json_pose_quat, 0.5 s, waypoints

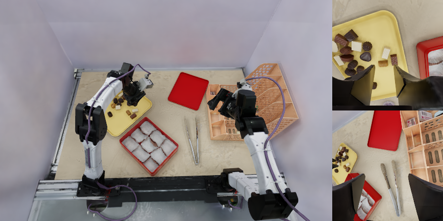R 308 -259 250, 82 12 -56, -16 -89 -42, 87. L 434 151 104, 19 -33 -92, -88 -48 -1, 40. Camera -144 10 979, 51 -3 -86, -3 -100 2
{"right": {"position": [0.308, -0.259, 0.250], "rotation": [0.157, -0.866, 0.172, -0.443], "gripper": 0.087}, "left": {"position": [0.434, 0.151, 0.104], "rotation": [0.096, 0.844, -0.499, 0.170], "gripper": 0.040}}

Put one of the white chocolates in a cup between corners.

{"right": {"position": [0.309, -0.261, 0.252], "rotation": [0.156, -0.863, 0.174, -0.447]}, "left": {"position": [0.436, 0.148, 0.064], "rotation": [0.093, 0.835, -0.519, 0.157], "gripper": 0.039}}
